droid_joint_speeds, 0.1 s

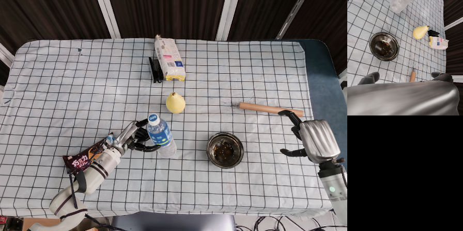R joints 24 -66 3 -89 -81 78 0, 424 -347 221, 39 59 -71, 83 11 55, 98, tips -19 67 139, -24 155 141, -27 81 82, -41 82 70, -57 80 61. L joints -18 -121 -62 -74 -17 -1 88, 440 9 156, -4 -99 -9, 98 -2 -21, 62, tips -16 81 130, -6 133 149, 9 80 90, 27 80 84, 43 78 76. Camera 209 -42 856, 40 0 -92, -2 -100 -1

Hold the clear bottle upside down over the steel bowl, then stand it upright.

[0.00, 0.00, 0.00, 0.00, 0.00, 0.00, 0.00, 0.03, 0.000, 0.000, 0.000, 0.000, 0.000, 0.000, 0.000, 0.000, 0.000, 0.000, 0.000, 0.000, 0.000, 0.000, 0.000, 0.34, -0.43, -0.27, 0.46, 0.67, -0.67, 0.80, 0.82, 0.000, 0.000, 0.000, 0.000, 0.000, 0.000, 0.000, 0.000, 0.000, 0.000, 0.000, 0.000, 0.000, 0.000, 0.000]
